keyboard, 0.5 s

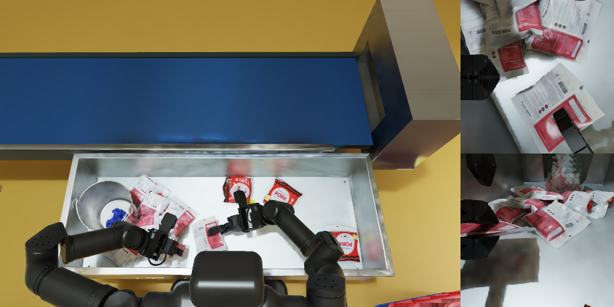R -94 1419 283, -77 61 -16, 60 79 12, 18. L -228 1377 200, 17 99 -2, 91 -16 -39, 0. Camera 1510, -1 90 43, 100 1 0

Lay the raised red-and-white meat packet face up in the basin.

R> r1 s1 x18 L> w2
